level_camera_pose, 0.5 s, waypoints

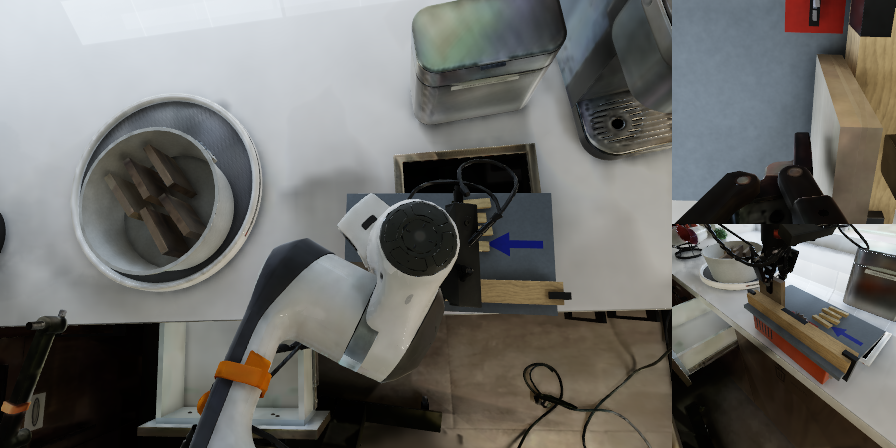R -23 715 55, -11 99 -1, -3 -1 -100, 40. Camera 881, -16 97 18, 99 16 0
R494679264489599499497499400040

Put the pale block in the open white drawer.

R497680264432573502496500400040
